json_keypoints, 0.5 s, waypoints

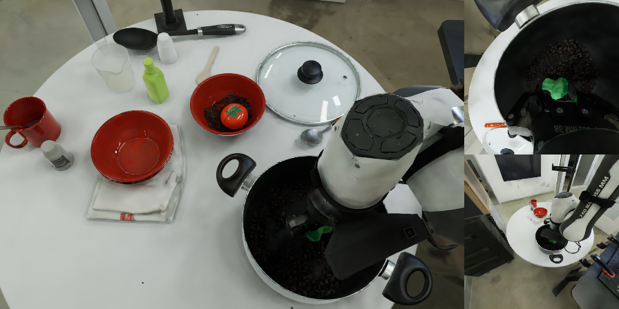R 449 119 49, -2 1 -100, 89 45 -1, 63. Camera 580 302 667, 5 -46 -89, -100 -7 -2
{"arm": {"points": [451.2, 117.8, 168.6, 411.5, 100.5, 49.2, 485.6, 138.1, 48.1]}}

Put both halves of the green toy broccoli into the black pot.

{"arm": {"points": [467.7, 117.4, 162.4, 448.4, 107.8, 42.4, 487.1, 127.1, 42.5]}}
